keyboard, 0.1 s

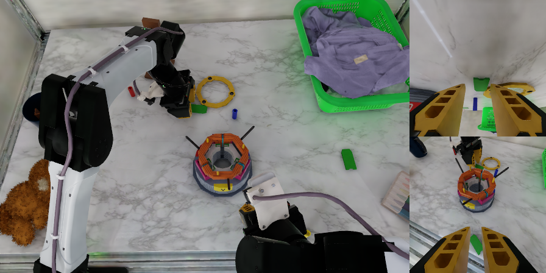R 68 568 139, -30 67 68, 91 -1 42, 16. L -71 678 436, 34 94 -6, 15 1 99, 38. Camera 696, -4 89 45, 100 5 0

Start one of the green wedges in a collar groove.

L> x1
